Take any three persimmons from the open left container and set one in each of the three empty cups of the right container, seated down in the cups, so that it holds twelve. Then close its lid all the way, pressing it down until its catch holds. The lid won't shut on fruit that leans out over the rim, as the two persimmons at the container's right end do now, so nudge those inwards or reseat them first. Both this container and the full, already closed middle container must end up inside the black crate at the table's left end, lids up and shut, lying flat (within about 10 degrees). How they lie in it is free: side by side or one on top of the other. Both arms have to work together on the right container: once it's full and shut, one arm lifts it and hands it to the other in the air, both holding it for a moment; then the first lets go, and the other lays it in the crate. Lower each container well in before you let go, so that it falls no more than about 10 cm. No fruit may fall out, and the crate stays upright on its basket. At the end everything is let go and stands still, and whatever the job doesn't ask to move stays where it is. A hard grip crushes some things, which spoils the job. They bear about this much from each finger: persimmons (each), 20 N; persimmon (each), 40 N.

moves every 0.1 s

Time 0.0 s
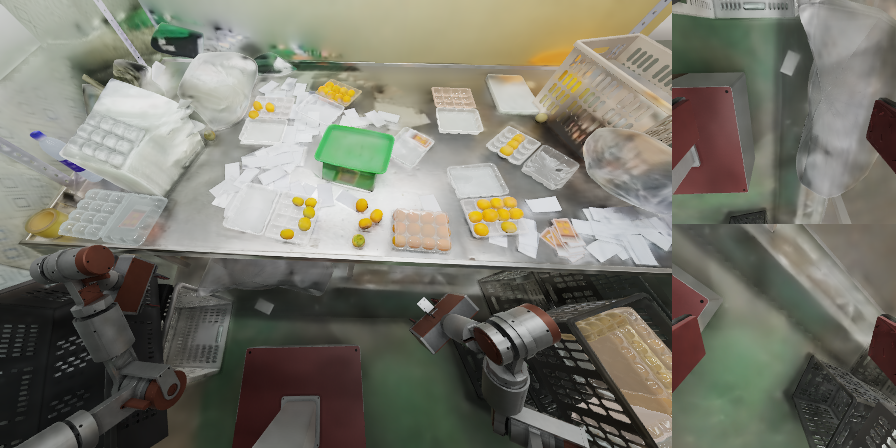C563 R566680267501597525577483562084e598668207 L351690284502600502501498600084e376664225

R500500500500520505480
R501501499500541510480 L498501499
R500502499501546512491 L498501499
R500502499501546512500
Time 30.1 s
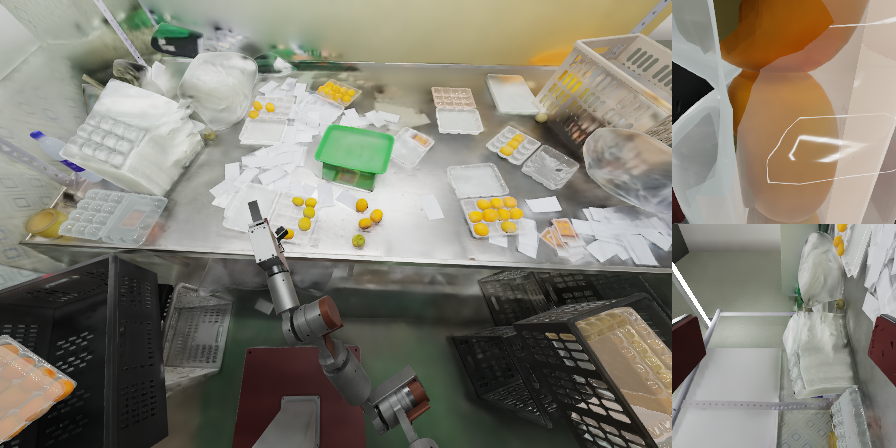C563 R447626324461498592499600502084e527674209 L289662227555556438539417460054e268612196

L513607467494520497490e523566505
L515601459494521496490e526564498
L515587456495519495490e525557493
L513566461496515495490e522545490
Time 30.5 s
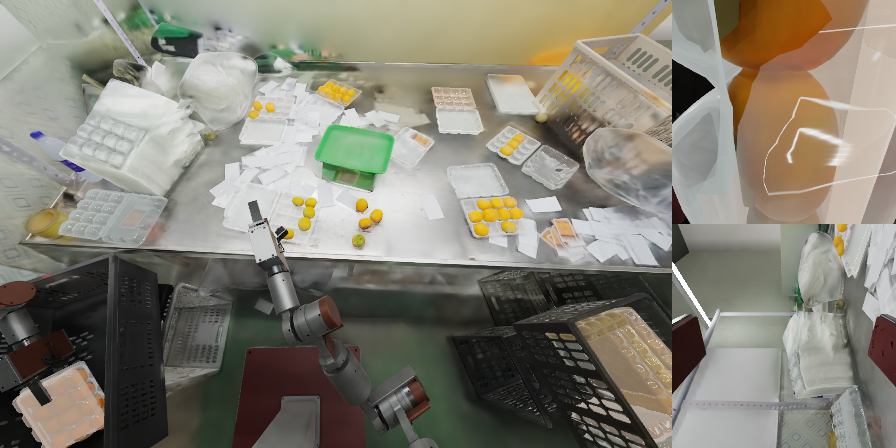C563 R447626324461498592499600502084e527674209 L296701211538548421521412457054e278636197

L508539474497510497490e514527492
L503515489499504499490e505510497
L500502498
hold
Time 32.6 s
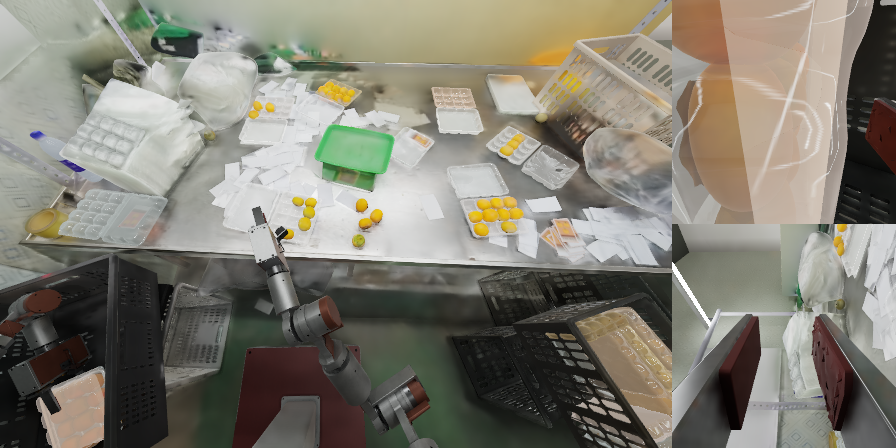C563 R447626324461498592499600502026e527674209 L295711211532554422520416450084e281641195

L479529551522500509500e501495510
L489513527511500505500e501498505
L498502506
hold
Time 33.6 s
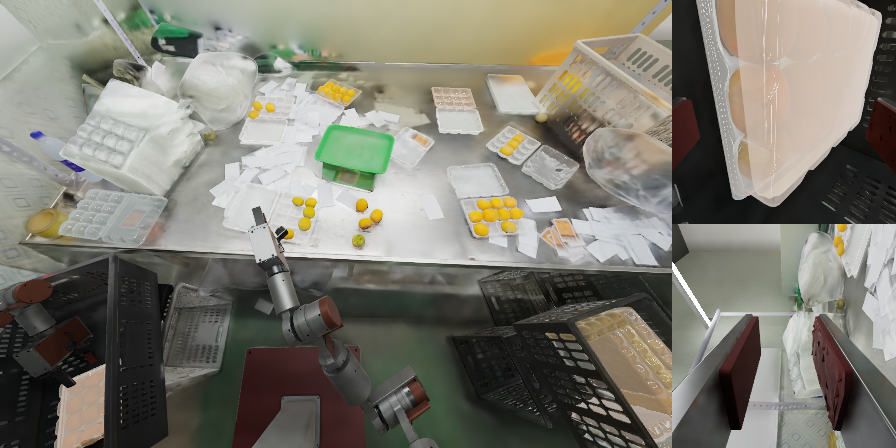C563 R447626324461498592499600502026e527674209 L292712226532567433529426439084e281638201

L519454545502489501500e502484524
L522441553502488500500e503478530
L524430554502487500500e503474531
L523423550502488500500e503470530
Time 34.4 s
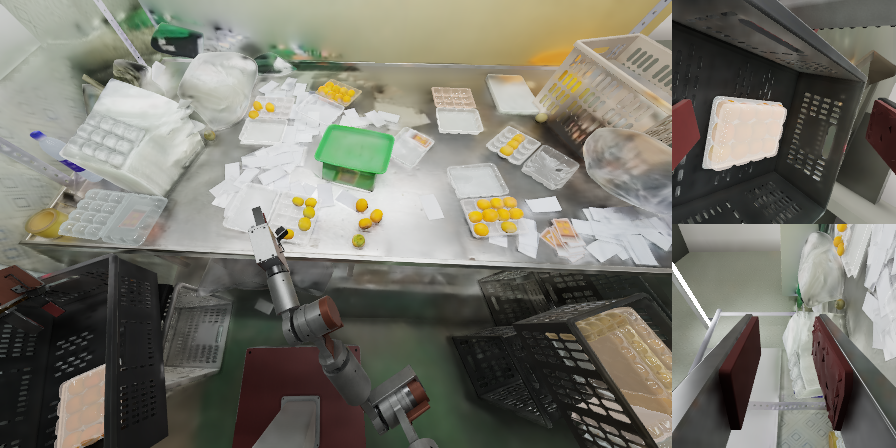C563 R447626324461498592499600502026e527674209 L308657260550570448548428450084e283618221

L505469509e501486508
L502488503e501494504
L500498501
L500499500
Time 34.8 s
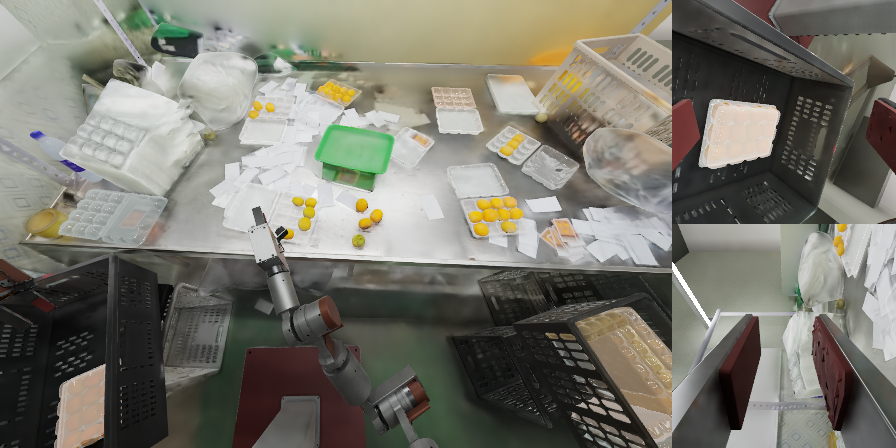C563 R447626324461498592499600502026e528674209 L308652262551570449549428450084e283615223

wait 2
R506501504500501500500e501500501
R522507517498505497500e504499504
R545514533497509493500e507497509
R570519547495513490500e512496514
R594524555492517488500e517494518
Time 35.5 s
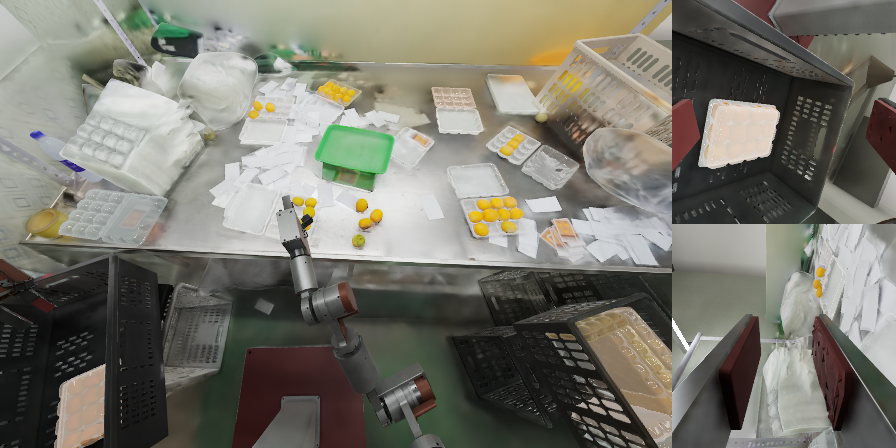C563 R469633340476507597511599495026e531673213 L308652262551570449549428450084e283615223

R615526557490519486500e520492522
R634528554488521486500e524490524
R649529546485522487500e527487526
R659529533482521488500e530484528
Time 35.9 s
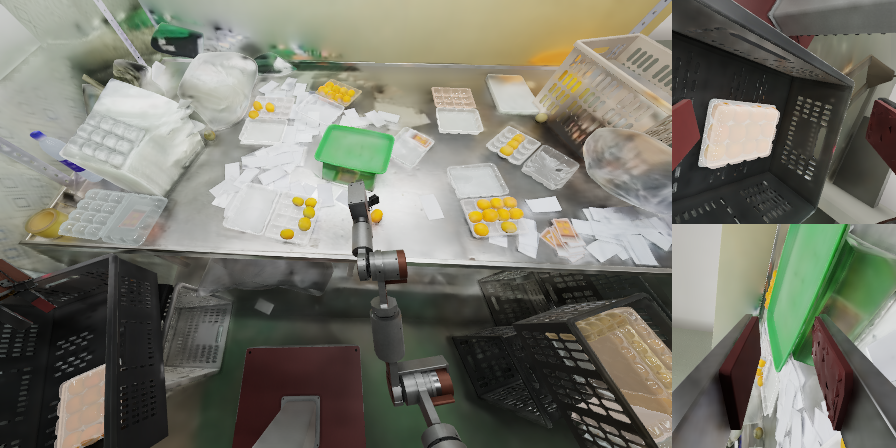C563 R527646362509529595526592470025e541668224 L309652262551570449549428450084e283615223

R664530517480520491500e533482528
R661530501478518494500e535480527
R653529486477515498500e536477527
R640528473478512502500e538475524
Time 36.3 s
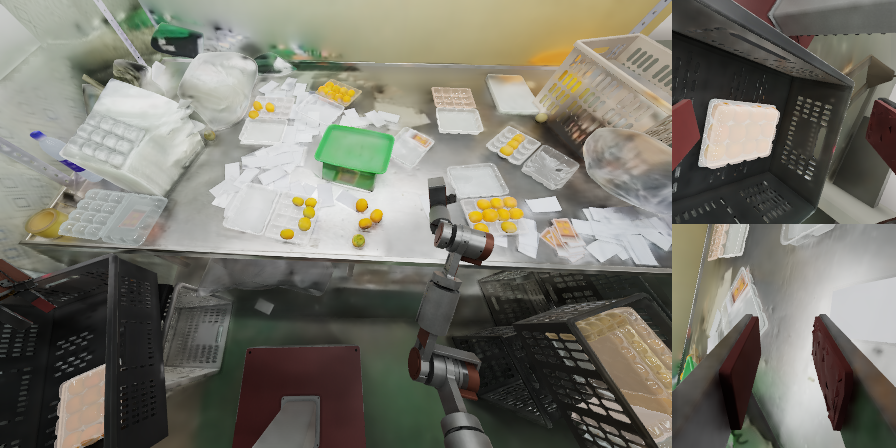C563 R593659362533556576523573436025e556659235 L309652262551570449549428450084e283615223

R622527464480509506500e539474521
R603525458482505510500e539473519
R584522457485502513500e538472516
R566518459488499514500e536473513
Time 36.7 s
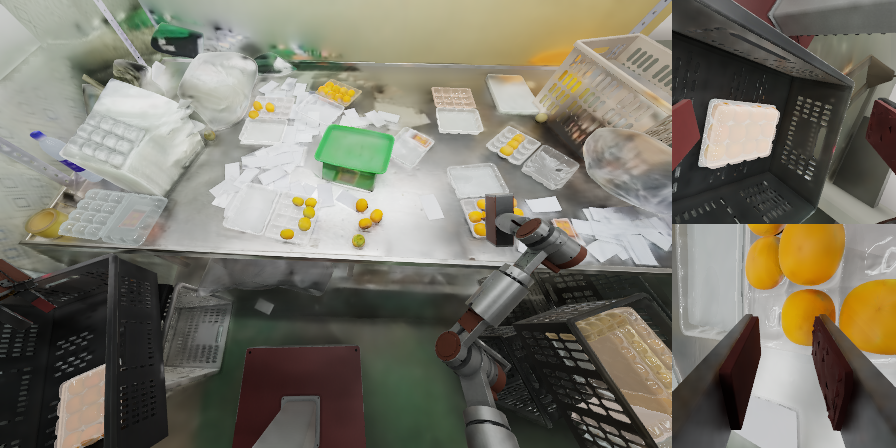C563 R631669347529576558512557419025e570650242 L309652262551570449549428450084e283615223

R549513462492497515500e534474510
R535508467495495515500e531476507
R525504473498494514500e528478504
R517500479500495512500e524482502
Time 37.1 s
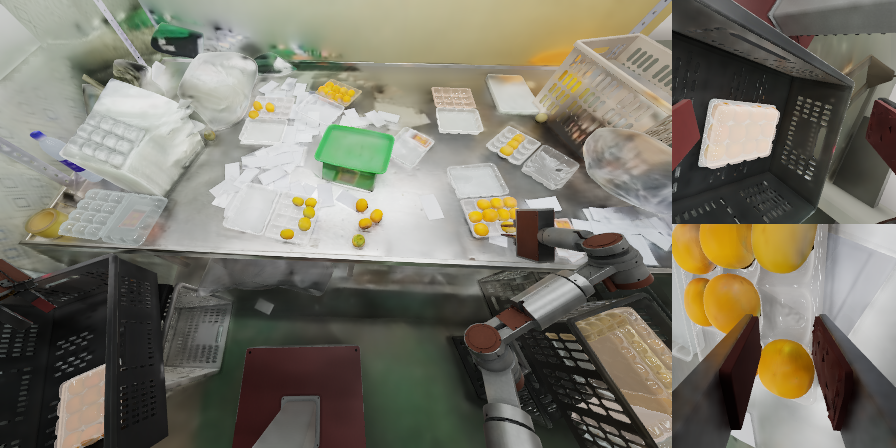C563 R648674333505585552507551415025e584639246 L309652262551570449549428450084e283615223

R510499484501495510500e519486501
R506498490502495507500e514489500
R503498494501498504500e508494500
R501499498e503498500
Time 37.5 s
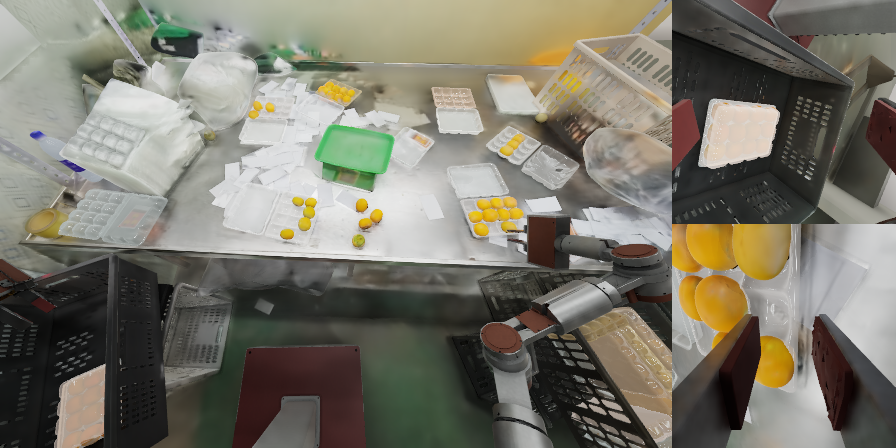C563 R650674329495585553507553416025e589635246 L309652262551570449549428450084e283615223

hold
hold
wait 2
R498515507e499503498
R494542519e497509496
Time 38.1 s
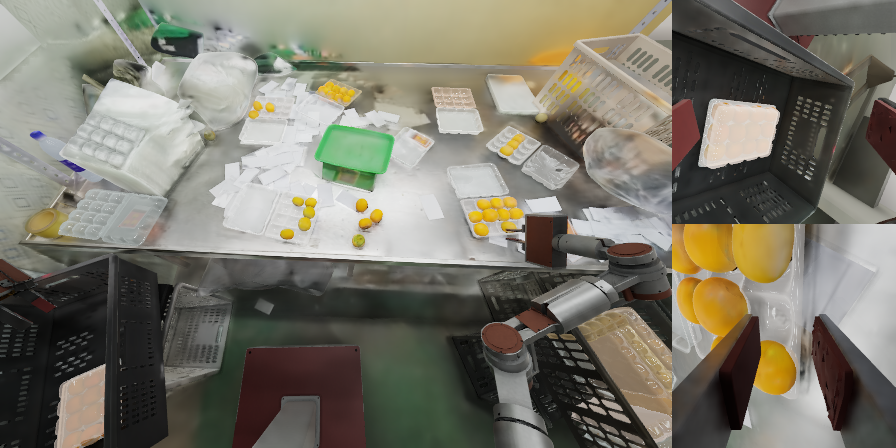C563 R650678331496585553507553416025e589635246 L309652262551570449549428450084e283615223

R492548521e497510495
R494525510e498506497
R498506502
hold
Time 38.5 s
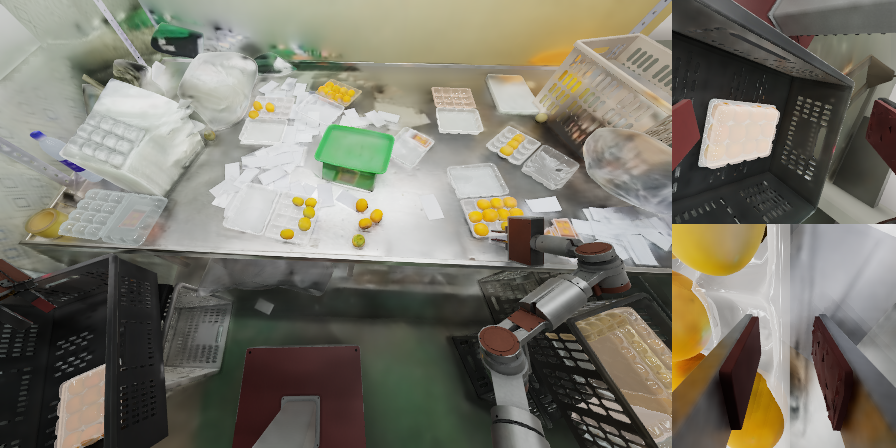C563 R648688335495585552507553415025e589637245 L309652262551570449549428450084e283615223

hold
hold
R500499500500501500475
R500500500500501500475
R500500500500500500492
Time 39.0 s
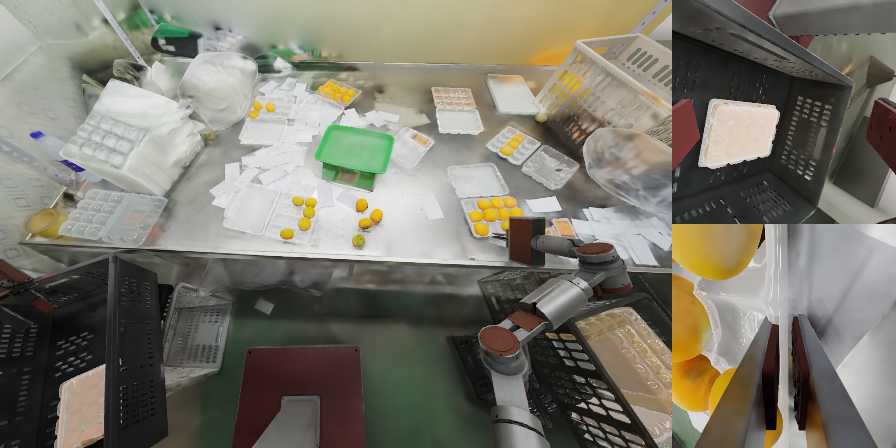C563 R648688335496585553506553415005e589638245 L309652262551570449549428450084e283615223

R500500500500500500495
R500500500500500500495
hold
R500483500507501500496
R499467500514501500496
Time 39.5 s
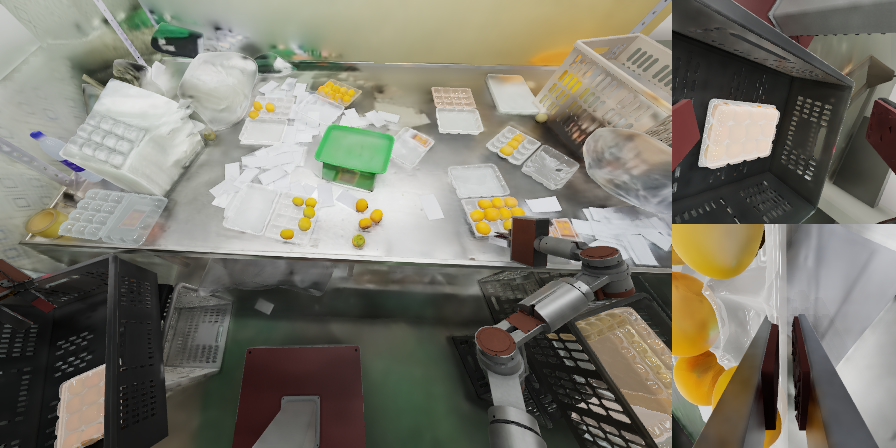C563 R648683335496581558505558419006e586639244 L309652262551570449549428450084e283615223

R494460495516501501495
R488457493515502501495
R484458490513502500495
R483458489512502500495e480513496
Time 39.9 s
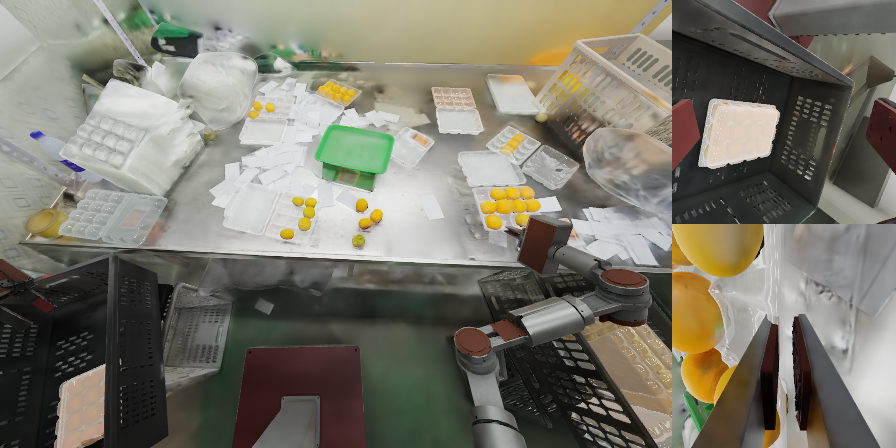C563 R644665331497567574501574433006e578644244 L309652262551570449549428450084e283615223

R490476494506501500495e491509496
R497494499
hold
hold
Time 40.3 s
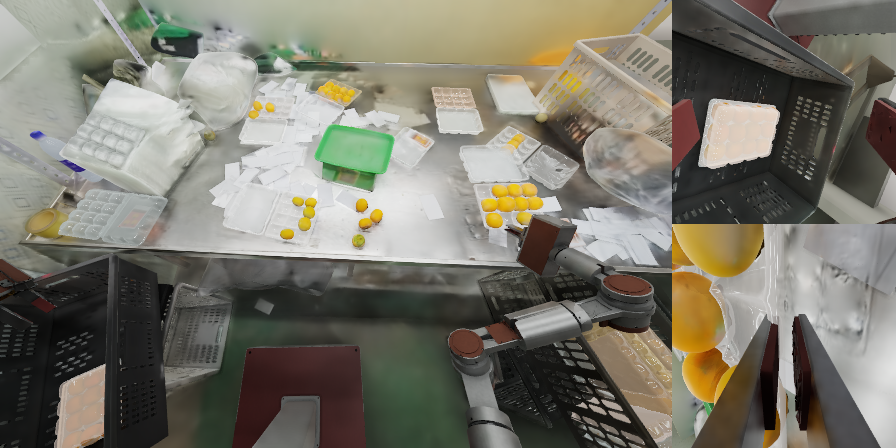C563 R641662330497565576501576435006e575646243 L309652262551570449549428450084e283615223

hold
R499500497e498504497
R493502491499503499495e493514491
R484504483498506498495e486526482
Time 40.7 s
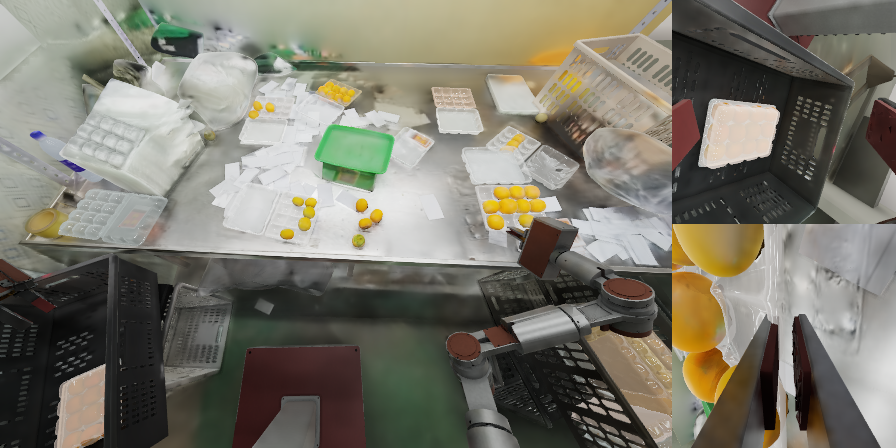C563 R641662327501565576499576435006e574650240 L309652262551570449549428450084e283615223

R472504478497507497495e482535473
R457502475497506497495e479539465
R442502473499504497495e477542458
R427502472e475541452
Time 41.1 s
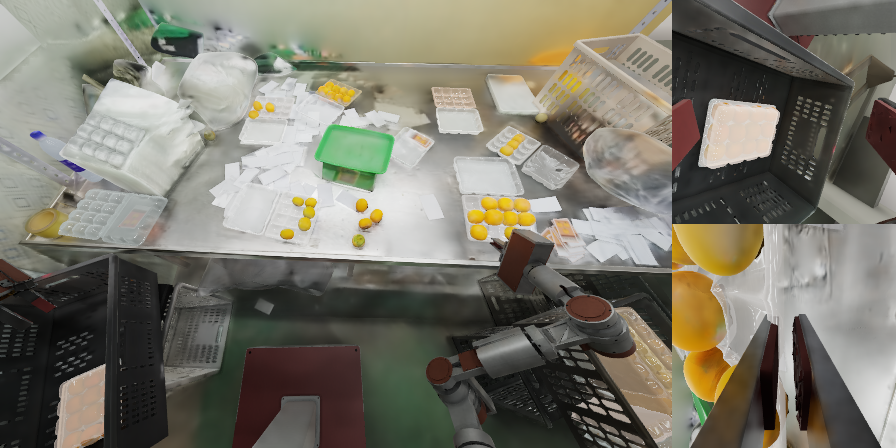C563 R621662316509567574496575433006e565666225 L309652262551570449549428450084e283615223

R417503470501499499495e476537449
R415502469502497501495e478531450
R422503470502496502494e481524455
R438502475501497503494e486516465
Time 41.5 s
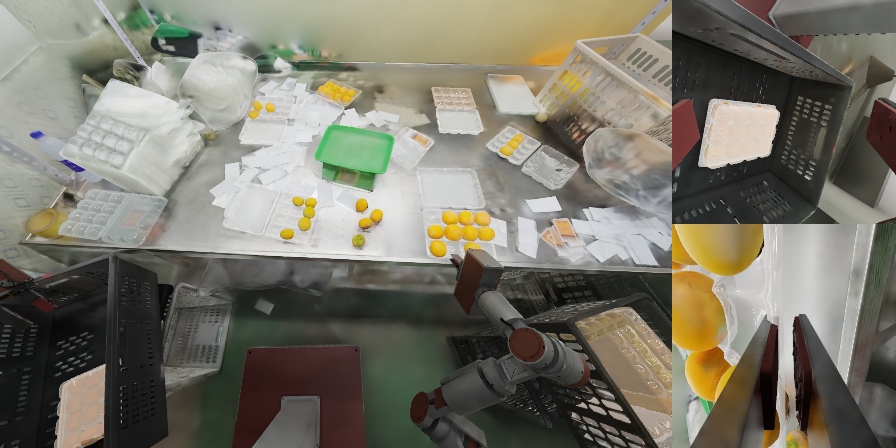C563 R587662303505565576496576435006e557678206 L309652262551570449549428450084e283615223

R462502484500497502494e492509479
R486501493e497503491
R498501499
hold
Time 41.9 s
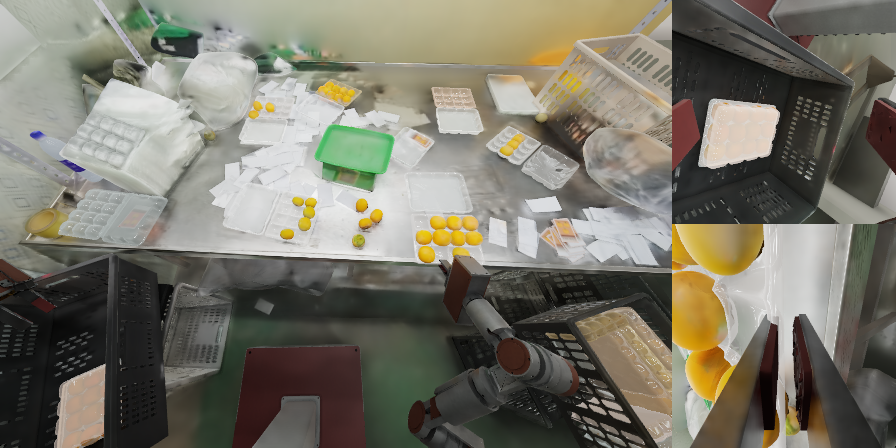C563 R580663301503565576497576435006e555680202 L309652262551570449549428450084e283615223

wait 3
R499512500494500500494e501498505
R497537499481500499494e506494517
R498550495472501497494e510490525
R501537493477502496494e509491522
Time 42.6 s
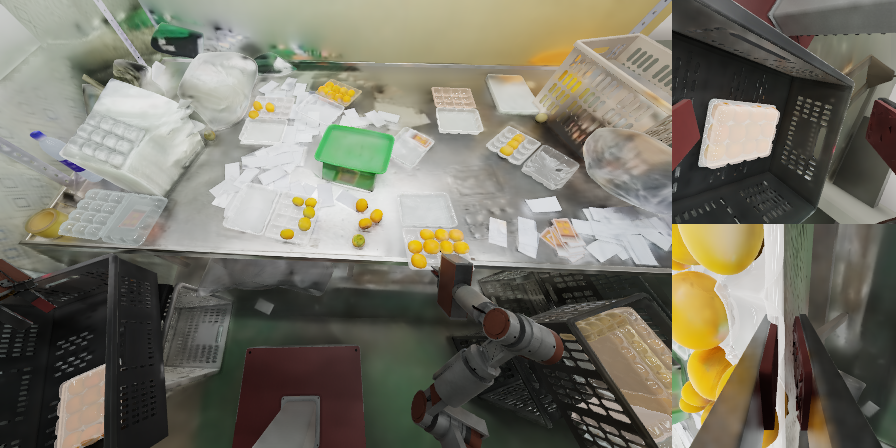C563 R580678299505583555498555417007e557677208 L309652262551570449549428450084e283615223

R501513497490501498494e504495510
hold
hold
hold
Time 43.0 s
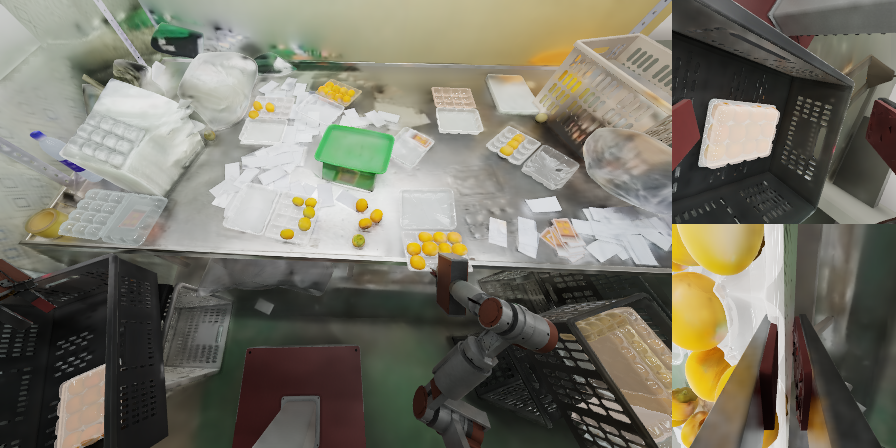C563 R580679299507586551498551414006e558676211 L309652262551570449549428450084e283615223

hold
R500497497500500500540
R500493496500500500540
R498479488500500500540
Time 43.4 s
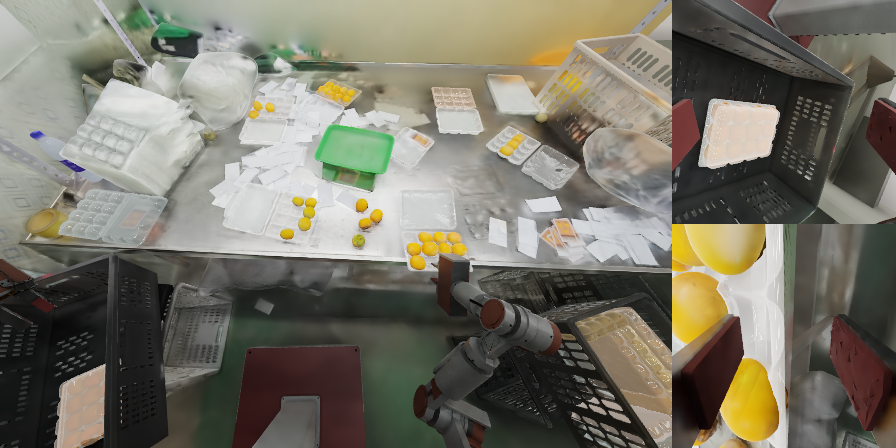C563 R579676297507586551498551414049e559675212 L309652262551570449549428450084e283615223

R497467480500500500520
R497462478500500500508
R497461478
R498477488499483490500
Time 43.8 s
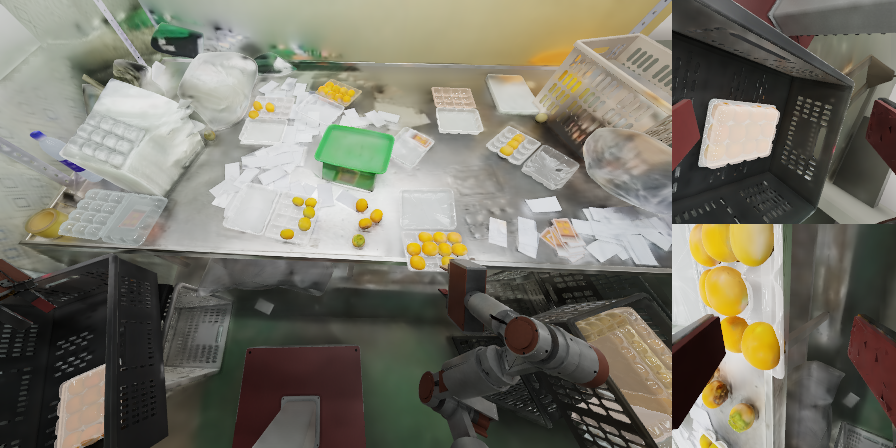C563 R578662289506586551505551414063e564671219 L309652262551570449549428450084e283615223

R500493497497466480500e543497494
R501500499496461477500e549497489
R503501499496461476500
R502501500497462477500
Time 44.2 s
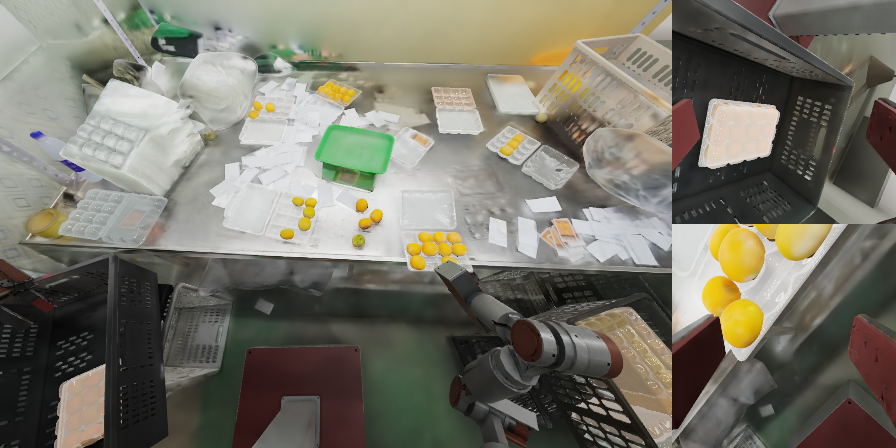C563 R578660288506585552566535434063e582669217 L309652262551570449549428450084e283615223

R502500500497462477500
R502500499496461476500
R501500499496462476500
R501500500498479487500
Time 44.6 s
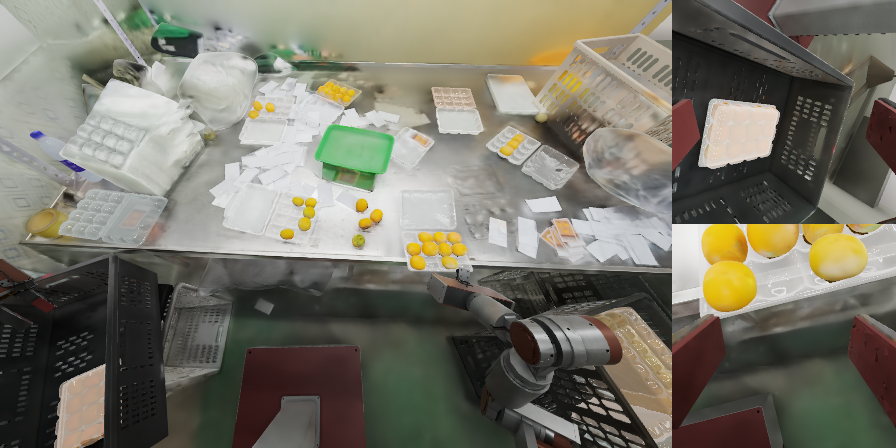C563 R578661288507586551598505478063e596665214 L309652262551570449549428450084e283615223

R502500500499496497500e511495498
Re505497500
hold
hold
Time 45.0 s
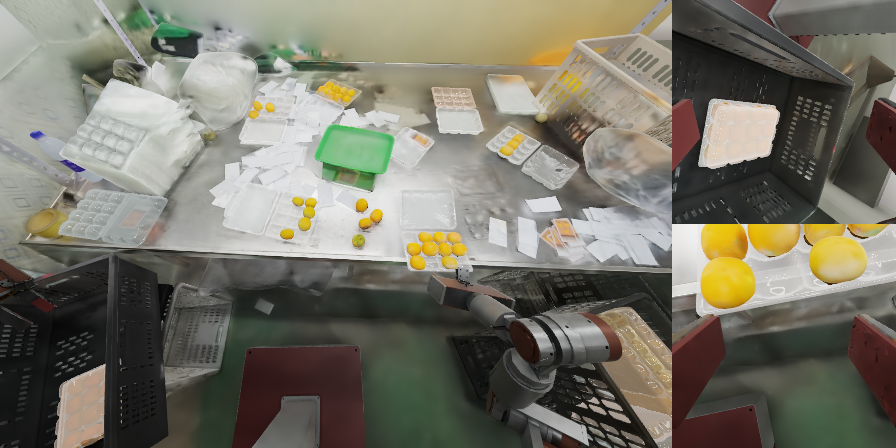C563 R578661288507586551598503480063e597664214 L309652262551570449549428450084e283615223

hold
R496501505500499501500e496501502
R484503519501498504500e484503510
R467505536501497506500e468504520
R449506550501494508500e453503530
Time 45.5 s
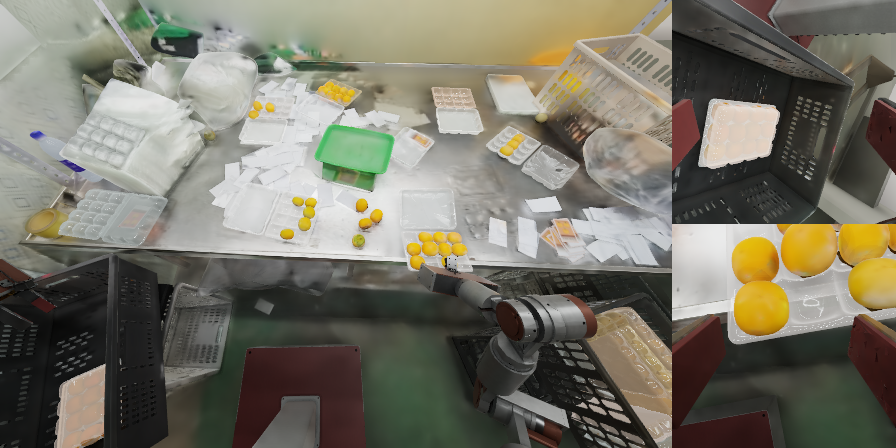C563 R569662299500586552598510483063e588665219 L309652262551570449549428450084e283615223

R431507560501491508500e439500535
R413507564501489507500e428494537
R395506563501487505500e419487536
R382503555501485502500e415480531
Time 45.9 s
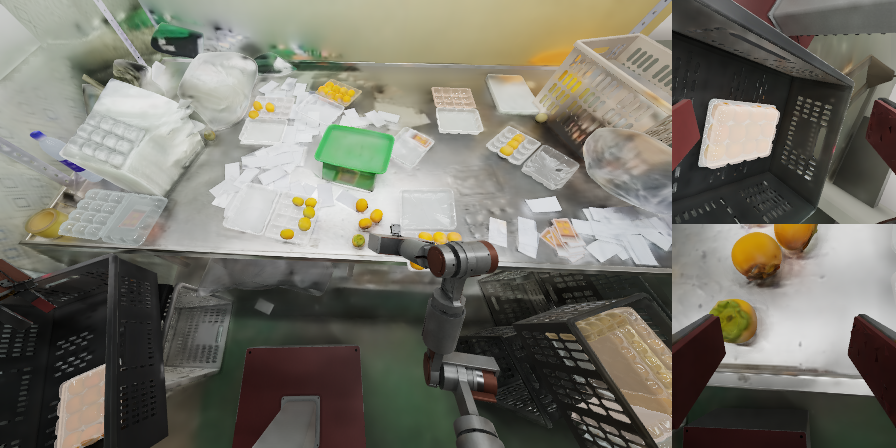C563 R531666324485585551598518500063e558662232 L309652262551570449549428450084e283615223

R374499544502482499500e414474525
R371495531503481496500e417469517
R375492518504481493500e424467510
R386490506505482492500e433468503
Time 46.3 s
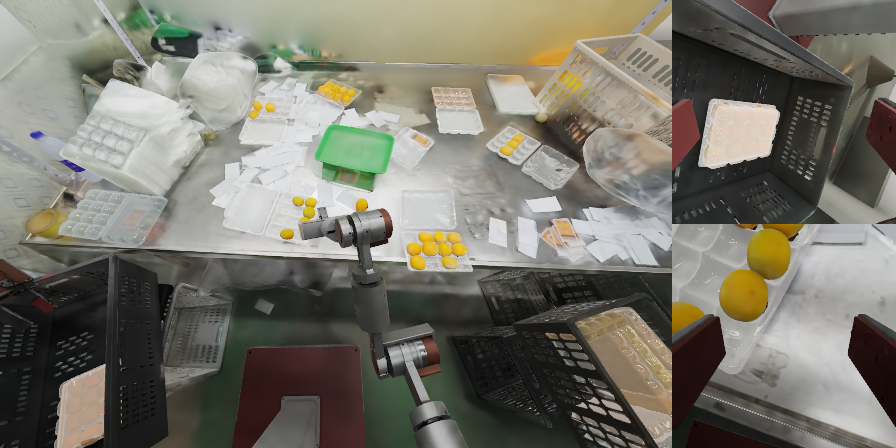C563 R485665335477584550596512524063e528651238 L309652262551570449549428450084e283615223

R405490498505484492500e445472498
R429491495505488493500e460479496
R458494496503493496500e477487497
R485497498501497499500e492495499
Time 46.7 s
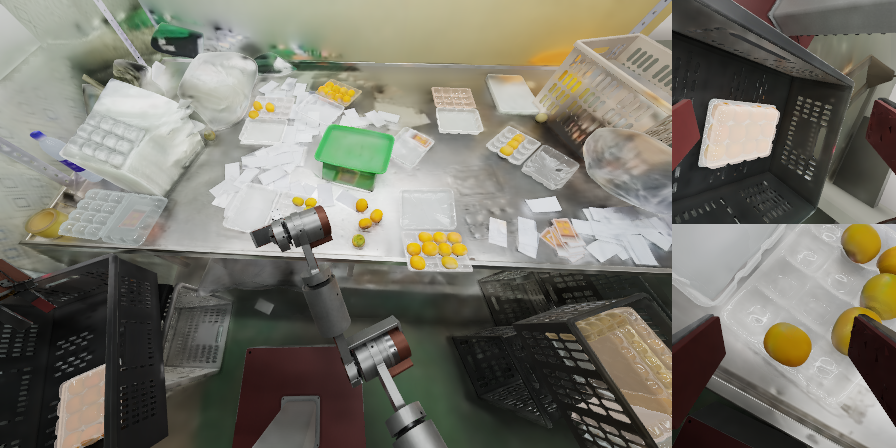C563 R453662333476583551591500542063e510642237 L309652262551570449549428450084e283615223

R498499500
hold
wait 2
R500513502e501505497
R499543506e504515491
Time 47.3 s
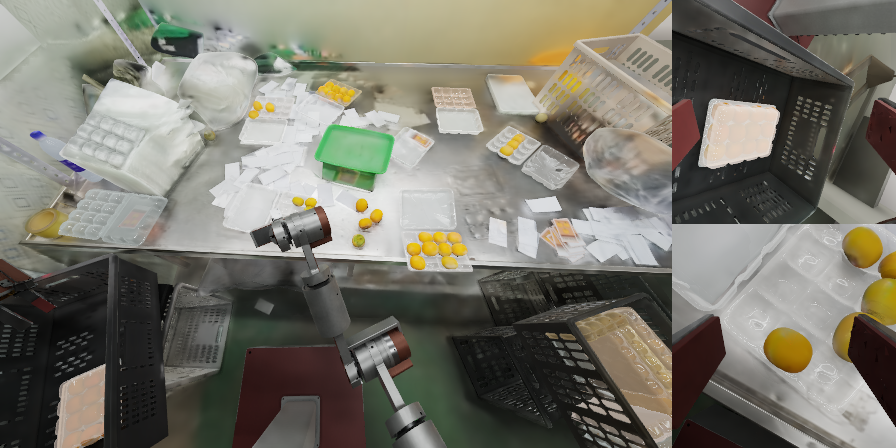C563 R453665334475582551591500542063e511643236 L309652262551570449549428450084e283615223

R500566507e507522486
R501557503e506518488
R501526500e503508494
R500506500
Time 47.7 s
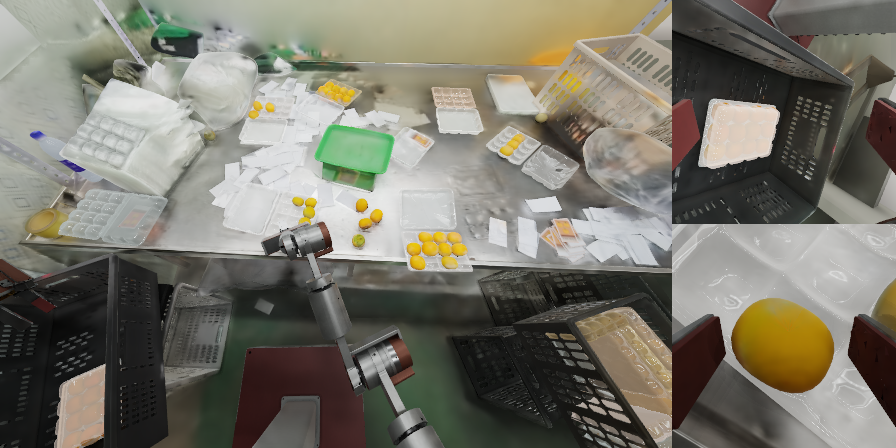C563 R453684335476583550591501542063e513650232 L309652262551570449549428450084e283615223

hold
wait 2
R500500500500500500495
R500500500500500500495
R500500500500500500494
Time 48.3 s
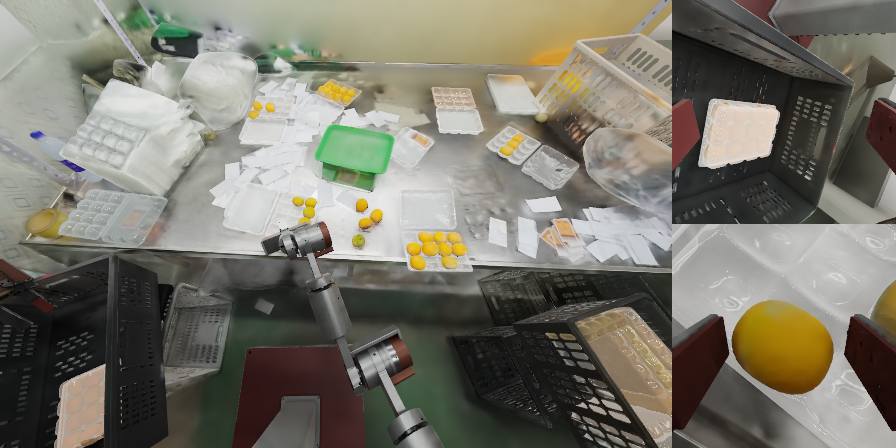C563 R453684335476583550591501542058e513650232 L309652262551570449549428450084e283615223

R500500500500500500494
R500500500500500500494
R500500500500500500494
R500500500500500500494
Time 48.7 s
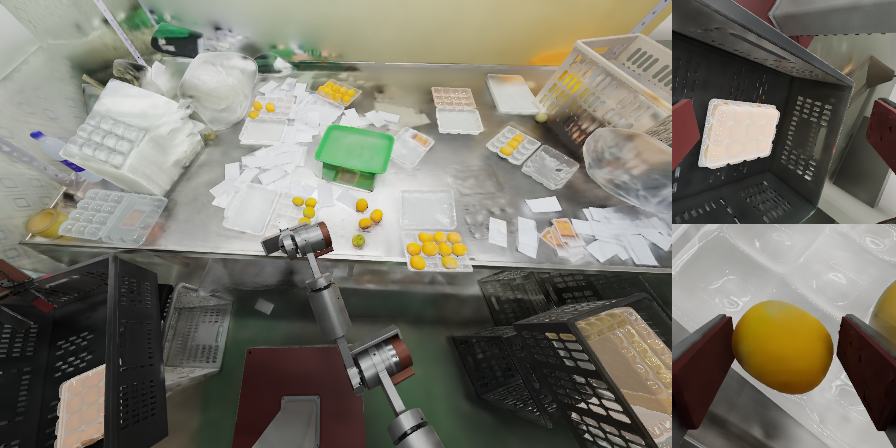C563 R453684335476583550591501542050e513650232 L309652262551570449549428450084e283615223

R500500500500500500494
R500500500500500500494
R500500500500500500494
R500500500500500500494
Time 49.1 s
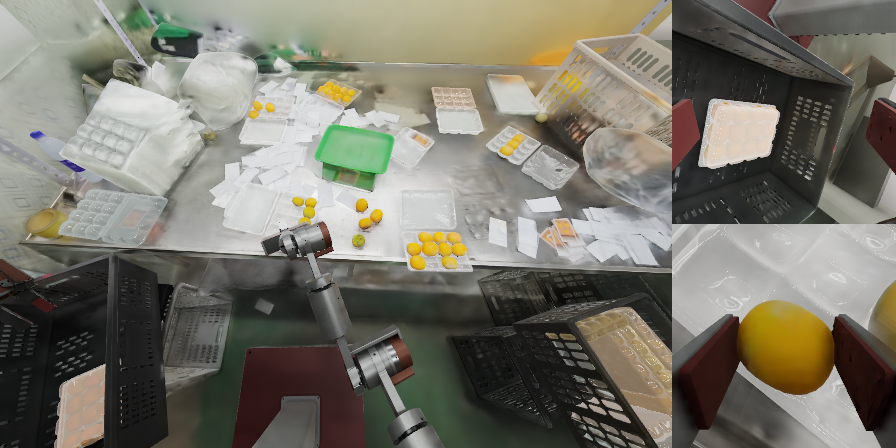C563 R453684335476583550591501542044e513650232 L309652262551570449549428450084e283615223

R500500500500500500494
R500500500500500500494
R500500500500500500495
R500500500500500500507
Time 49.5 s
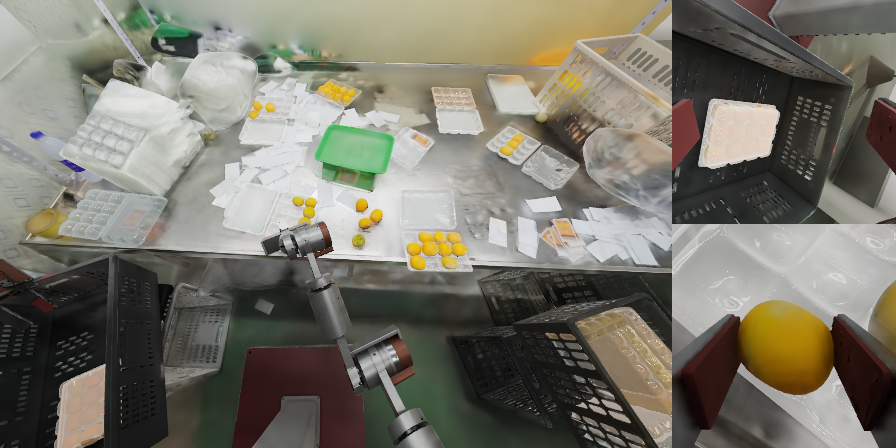C563 R453684335476583550591501542043e512649232 L309652262551570449549428450084e283615223

R502478495
R504457490
R505449490
R505450490e508486517
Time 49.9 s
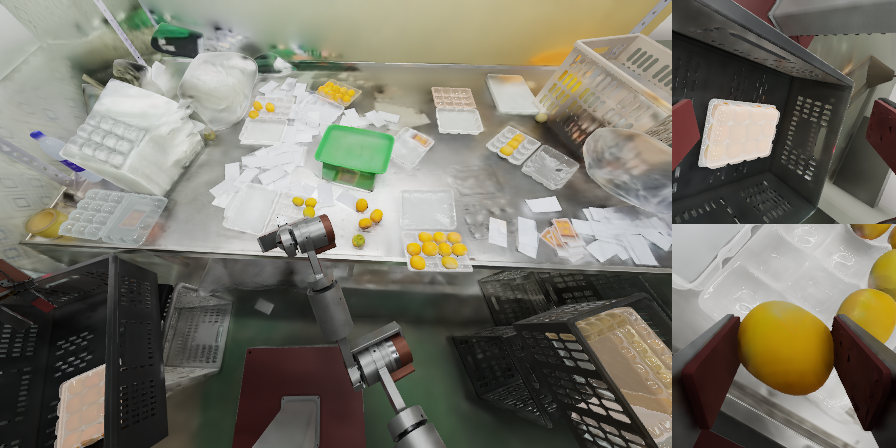C563 R455667331476583550591501543043e512647234 L309652262551570449549428450084e283615223

R503471494e509491514
R502492499
hold
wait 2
R515501503499504498500e504500502
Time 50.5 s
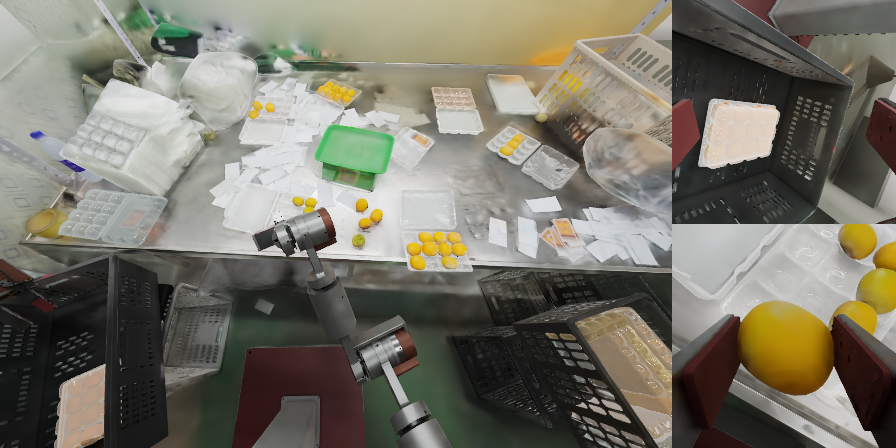C563 R456662331476583551591500542043e515645238 L309652262551570449549428450084e283615223

R557504510497513496500e517503506
R610506514494525494500e535508510
R654505508492537493500e550510512
R678501492492545492500e560511511
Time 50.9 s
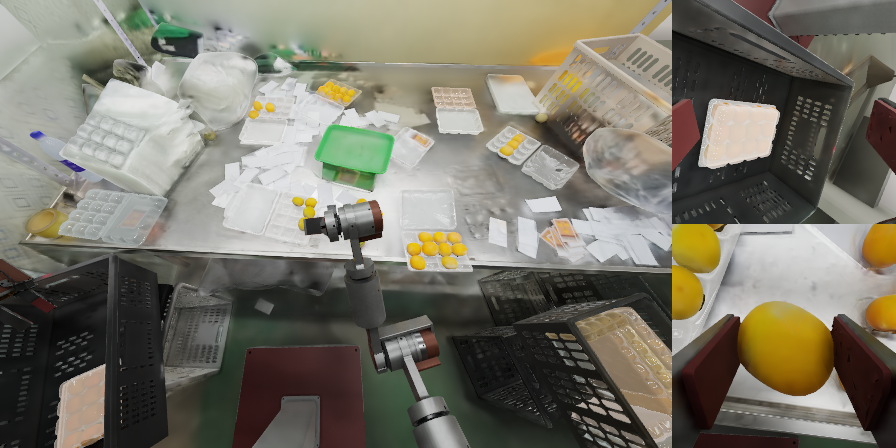C563 R507664335506588546600493501043e529647242 L309652262551570449549428450084e283615223

R607500490496527495500e537507505
R605495477496528496500e539505503
R637490455494541496500e553505503
R642486444495546497500e558504501
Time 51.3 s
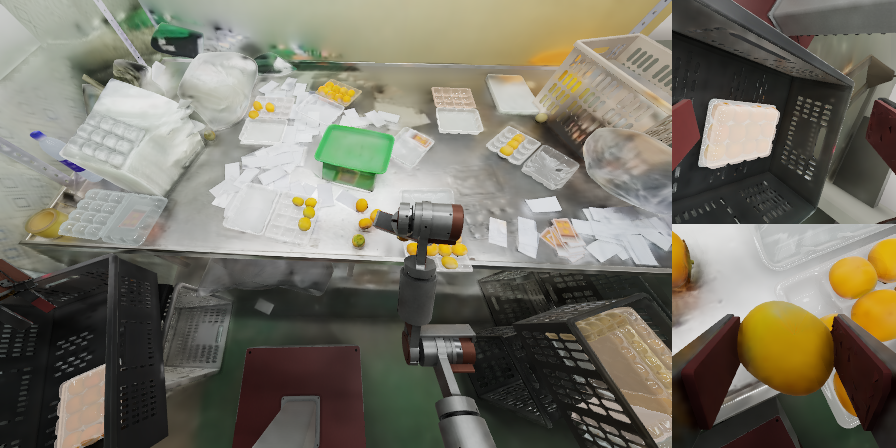C563 R560661322532590529586486450043e549650244 L309652262551570449549428450084e283615223

R603486448498536498500e546502499
R558491465499522499500e528502498
R522497486500508500500e511500499
R503500498
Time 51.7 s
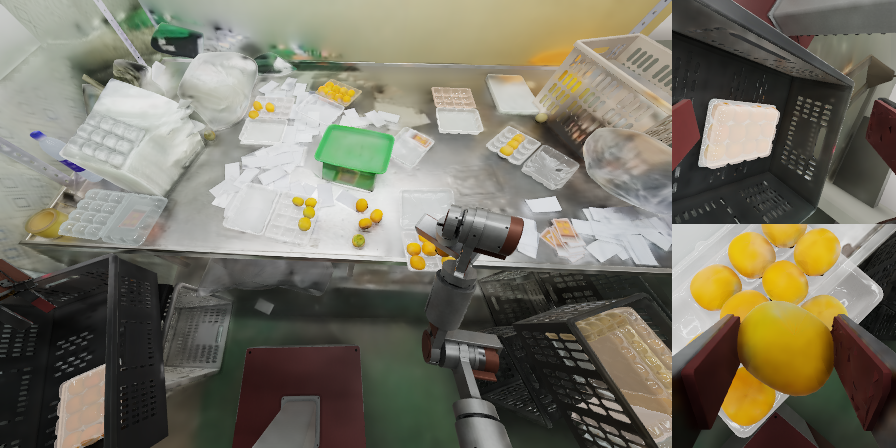C563 R582658311539590518569484429043e560651243 L309652262551570449549428450084e283615223

hold
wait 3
R499517496e499512490
R498549488500499500500e497533470
R497556484e497537464
